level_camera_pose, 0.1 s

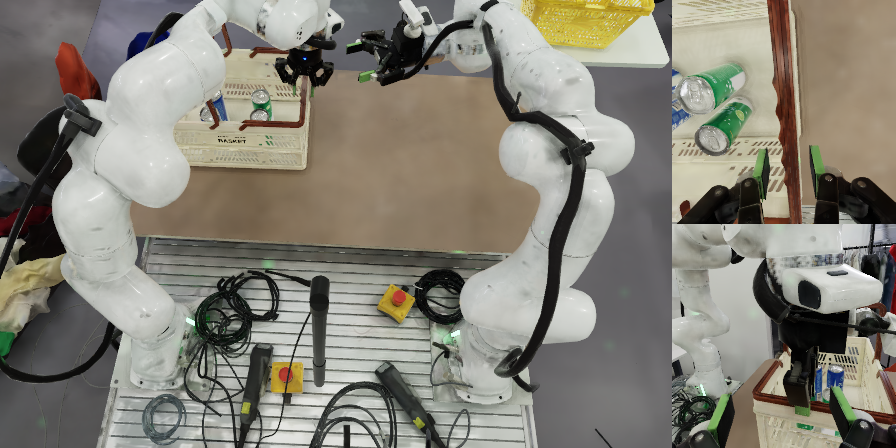R 56 820 808, -95 0 -31, -31 0 95, 87. L -62 914 809, -7 100 -1, 100 7 -3, 40. Camera 1130, 2 90 43, 100 -2 0
R514705452405500469469500595087 L485728452493600499600507497040

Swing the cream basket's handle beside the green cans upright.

L485730452492600499600508497040
